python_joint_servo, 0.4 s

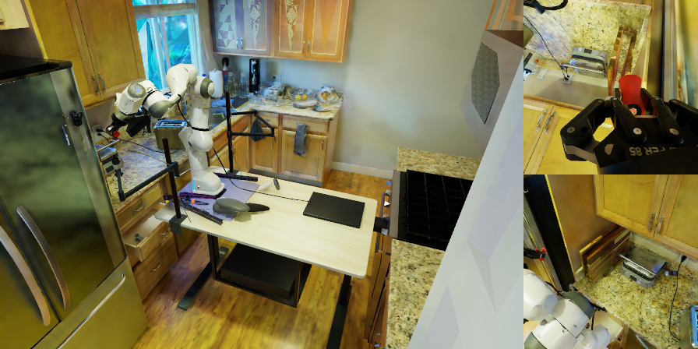R joints 69 -17 22 -108 -41 84 83, 162 434 515, 72 -15 -68, 0 98 -21, 32. Camera -1023 1468 1090, 32 -80 -50, -93 -38 0
arm.servo_j([1.196, -0.290, 0.385, -1.893, -0.709, 1.464, 1.447])
arm.gripper.move(0.032)

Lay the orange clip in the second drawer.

arm.servo_j([1.188, -0.395, 0.259, -2.096, -0.588, 1.599, 1.379])
arm.gripper.move(0.000)
